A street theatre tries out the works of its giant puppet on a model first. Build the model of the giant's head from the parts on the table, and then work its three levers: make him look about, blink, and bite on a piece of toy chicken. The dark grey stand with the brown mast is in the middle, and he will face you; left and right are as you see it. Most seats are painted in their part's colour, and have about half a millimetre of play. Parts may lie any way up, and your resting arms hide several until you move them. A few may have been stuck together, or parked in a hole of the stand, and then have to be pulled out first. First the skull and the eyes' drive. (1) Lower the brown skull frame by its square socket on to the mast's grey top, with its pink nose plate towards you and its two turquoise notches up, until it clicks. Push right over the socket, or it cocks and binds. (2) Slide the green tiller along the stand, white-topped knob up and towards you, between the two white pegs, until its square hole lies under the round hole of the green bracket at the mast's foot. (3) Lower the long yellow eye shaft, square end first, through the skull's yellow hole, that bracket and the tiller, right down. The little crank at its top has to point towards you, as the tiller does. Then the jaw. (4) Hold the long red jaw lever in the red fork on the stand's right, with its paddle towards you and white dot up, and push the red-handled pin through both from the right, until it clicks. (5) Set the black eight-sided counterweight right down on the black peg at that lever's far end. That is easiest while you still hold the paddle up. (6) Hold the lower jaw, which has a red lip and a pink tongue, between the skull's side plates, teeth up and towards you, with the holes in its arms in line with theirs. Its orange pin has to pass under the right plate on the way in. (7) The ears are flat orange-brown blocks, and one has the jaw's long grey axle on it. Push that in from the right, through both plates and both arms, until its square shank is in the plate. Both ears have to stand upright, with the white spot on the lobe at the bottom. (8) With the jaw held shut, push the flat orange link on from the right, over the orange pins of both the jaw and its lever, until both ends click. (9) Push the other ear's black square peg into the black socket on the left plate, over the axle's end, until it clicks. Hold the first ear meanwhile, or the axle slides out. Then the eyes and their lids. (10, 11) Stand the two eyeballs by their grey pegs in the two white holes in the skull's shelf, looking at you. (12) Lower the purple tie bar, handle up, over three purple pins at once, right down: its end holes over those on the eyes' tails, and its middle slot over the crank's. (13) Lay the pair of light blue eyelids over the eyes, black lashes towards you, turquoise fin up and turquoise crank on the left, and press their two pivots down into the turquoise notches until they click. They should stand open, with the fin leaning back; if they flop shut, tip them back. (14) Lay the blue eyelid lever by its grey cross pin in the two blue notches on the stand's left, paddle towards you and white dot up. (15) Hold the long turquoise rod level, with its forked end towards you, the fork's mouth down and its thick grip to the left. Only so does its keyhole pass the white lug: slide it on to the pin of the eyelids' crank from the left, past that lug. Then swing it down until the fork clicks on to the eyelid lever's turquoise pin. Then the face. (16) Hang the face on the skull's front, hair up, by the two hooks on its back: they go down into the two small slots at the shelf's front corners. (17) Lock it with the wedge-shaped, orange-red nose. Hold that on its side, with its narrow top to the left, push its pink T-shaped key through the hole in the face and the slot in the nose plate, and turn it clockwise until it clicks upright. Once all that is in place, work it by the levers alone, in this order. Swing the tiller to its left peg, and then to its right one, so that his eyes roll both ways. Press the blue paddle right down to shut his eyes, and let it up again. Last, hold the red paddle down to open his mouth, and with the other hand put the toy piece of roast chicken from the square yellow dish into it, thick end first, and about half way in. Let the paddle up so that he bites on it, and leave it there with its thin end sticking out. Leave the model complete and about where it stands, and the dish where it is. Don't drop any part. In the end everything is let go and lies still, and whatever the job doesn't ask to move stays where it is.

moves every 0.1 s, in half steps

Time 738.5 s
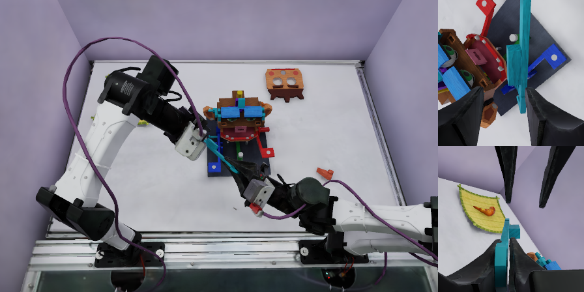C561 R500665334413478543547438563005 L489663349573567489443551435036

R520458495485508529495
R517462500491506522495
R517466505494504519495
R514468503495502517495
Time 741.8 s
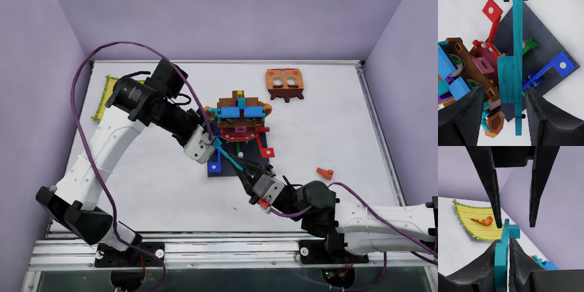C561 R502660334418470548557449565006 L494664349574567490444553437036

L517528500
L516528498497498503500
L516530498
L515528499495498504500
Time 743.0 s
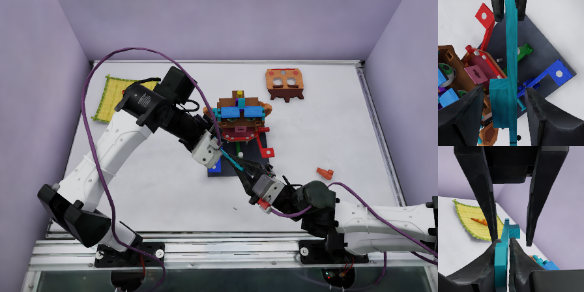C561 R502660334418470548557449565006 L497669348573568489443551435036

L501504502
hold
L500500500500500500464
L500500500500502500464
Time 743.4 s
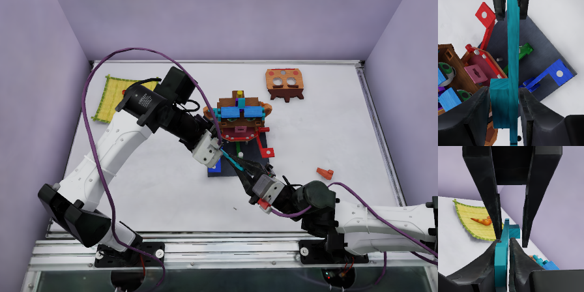C561 R502660334418470548557449565006 L497669348573568489443551435021

L499500498500502500476
L500500500500502500484
L499500498500502500484
L499500498500502500484
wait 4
R500500500500500500514
R502500499500500500512
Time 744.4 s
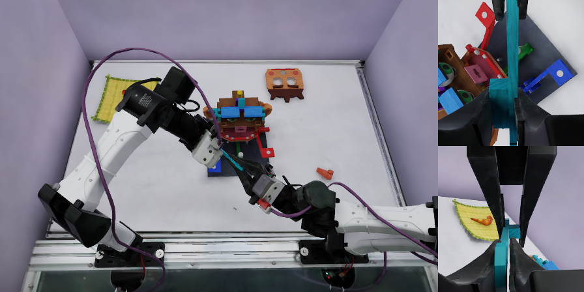C561 R502660334418470548557449564011 L497669348573568489443551435018

R500500500500500500510
hold
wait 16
R513510495499502498500
R524520491498502494500
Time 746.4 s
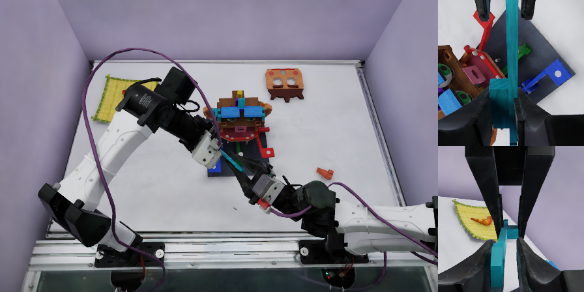C561 R502660333418470548556449565017 L497670348572568489442550435018

R523520492
R530526489
R526540491497504492500
R528544490497504492500
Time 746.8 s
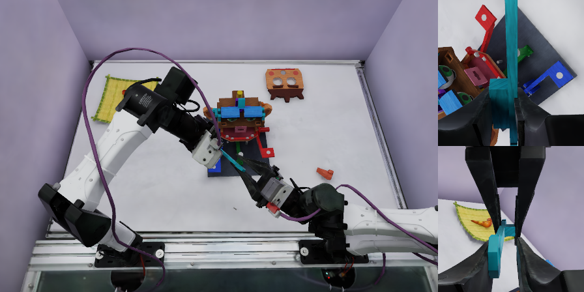C561 R505658331418468547557449565017 L498669348573567488443551436018

R526542491497504492500
R523540494499504492500
R520540495499504492500
R520542495497502492500
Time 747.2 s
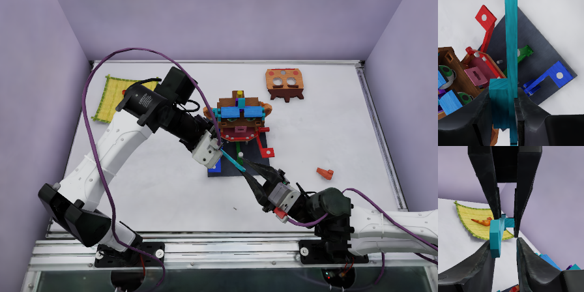C561 R509659329418468547557449565017 L498669348573567488443551436018

R520540495497502492500
R516538496497502492500
R510536499497502492500
R505536502497504492500
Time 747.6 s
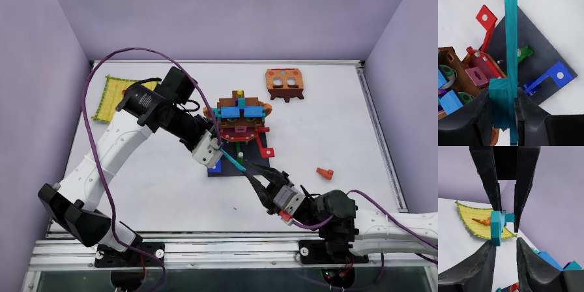C561 R511659328418467546557449565017 L498669348573567489443551436018

R503536503497504492500
R503536503497504492500
R503536503497504492500
R503530503498502494500
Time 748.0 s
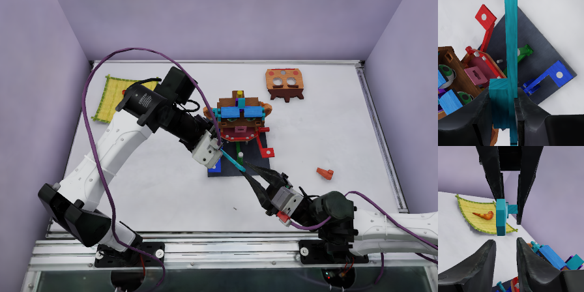C561 R511663328417470548556448565017 L498669348573568489443551436018

R503516501
hold
hold
hold
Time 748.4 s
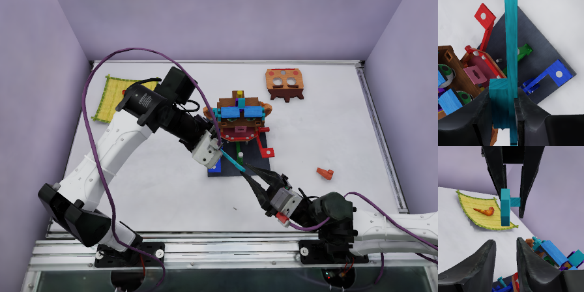C561 R511664328417471548556448565017 L497669348573568489443551436018

hold
hold
R510498505501496496540 L485500518492482507490
R520498510499494492540 L470500536482464515490
R534492511499494492540 L449488576474438518490
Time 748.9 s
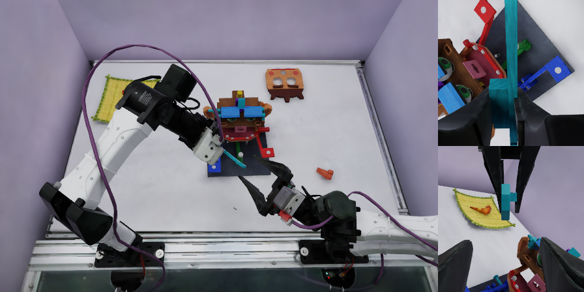C561 R514663330418471549556447563057 L496668351571570492446548431018

R536486511498492494527 L430482606471420519490
R532490501495488491522 L410480624470406517490
R531492497493486492511 L402480622469400515490
R538494486492482488500 L389484612468396511490
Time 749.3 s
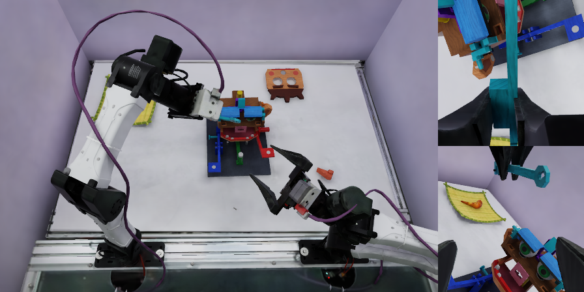C561 R522662332417472549556446563081 L485664371565574514478537410018

R545492477490478489500 L381484606467394510490
R565458462499478498500 L373490597467388503490
R580430450506478506500 L370494589468386499490
R529406481508476499500 L387510564464384494490
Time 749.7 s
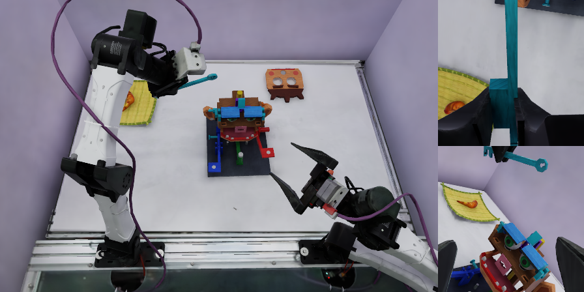C561 R535655331417469547556445562081 L466661388551578536526526407018

R474396518504474488500 L409518548461384491490
R408420563496468476500 L459542515454386489490
R376452591490464472500 L499556492448388487490
R382474604494464479500 L543576459443392489490
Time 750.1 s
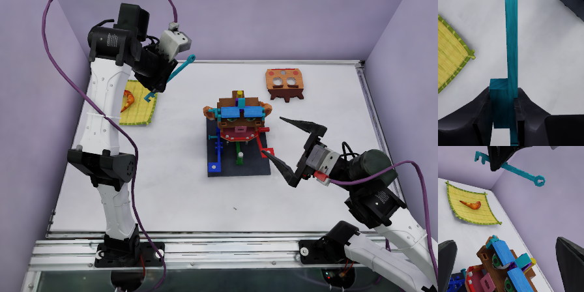C561 R526647341411480541544441567081 L459664391536584541566509425018

R399466604502466489500 L575590437440396492490
R440494598504472494500 L591598421444404499490
R468532594501476496500 L590588414455408505490
R513564553499480496500 L570570424470418511490
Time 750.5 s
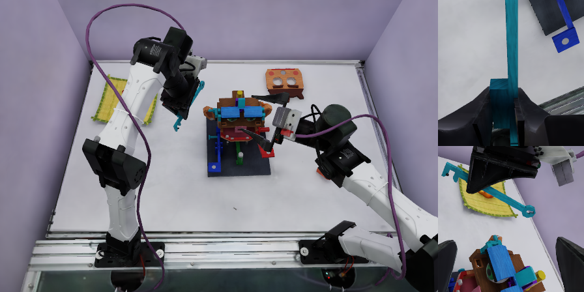C561 R514655362406494534531444577081 L472680379521595521590490457018

R535582519497482497500 L555548434483428512490
R538576486495484498500 L534530454495440510490
R530558477494486500500 L523522464501448508490
R515514476499488504500 L515520471503456509490
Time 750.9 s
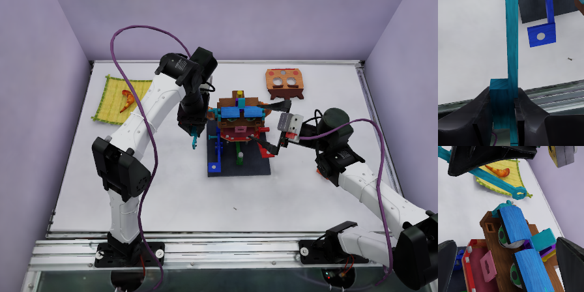C561 R520671366405499531526447581081 L481689368508599513599494486018

R506490481504492505500 L513520472503460509490
R502484487504494505500 L513520472503468509490
R501486491501496504500 L511520471503472509490
R500490494 L504510482506480506490
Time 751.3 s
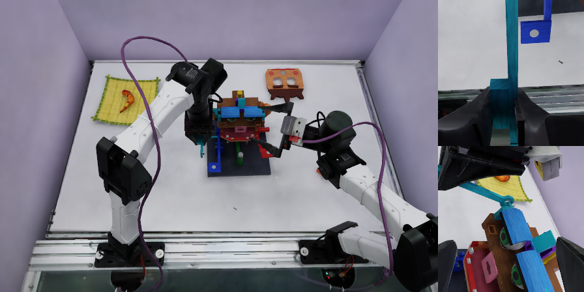C561 R521670364404497529525446580081 L485693363502599511600498498018

R500494494 L499502492508486504490
R501494496 L494496500510490503490
R501496497 L492494501510492503490
L491496499510494503490
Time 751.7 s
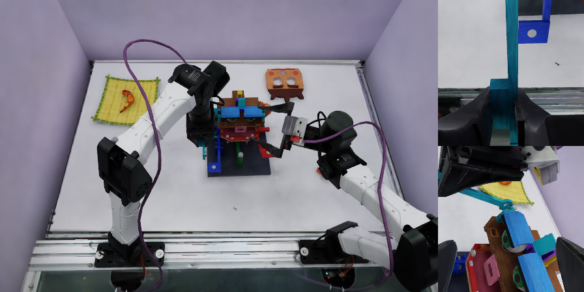C561 R521669364404497527525446581081 L485693363501599512600499502018

L491496499507496502490
L493494498507498502490
L496496501
hold
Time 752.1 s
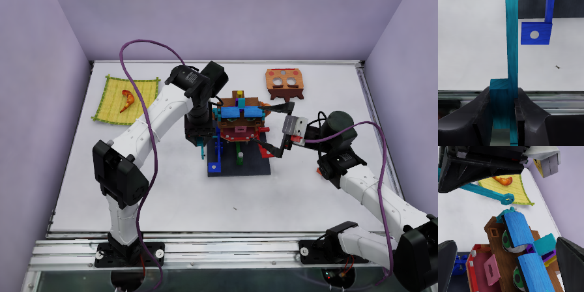C561 R521669363404496527525447581081 L484692362500599516600499504018

L500506500
L500504500
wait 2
L504500499
L506498498
L510498499499500498490
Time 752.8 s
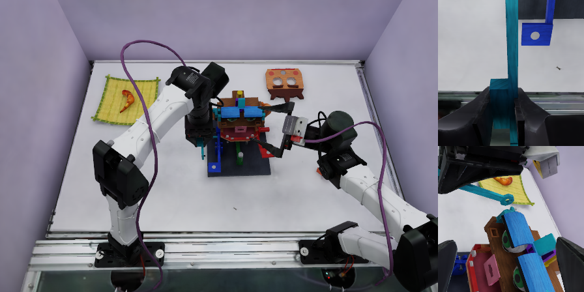C561 R521669363404496527525447581081 L484692362500599516600500504018

L511498502
L514496503
L517496507
L515496507
